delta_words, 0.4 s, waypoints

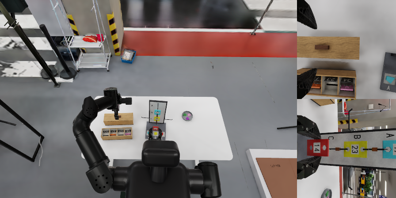R 59 1227 562, 8 17 98, 100 0 -8, 44. L -243 1189 666, 0 100 0, 6 0 -100, 95. Camera 1324, 0 82 57, 100 0 0

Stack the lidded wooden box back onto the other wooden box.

R right 0 close 44 L left 8 down 6 away 6 cw 1
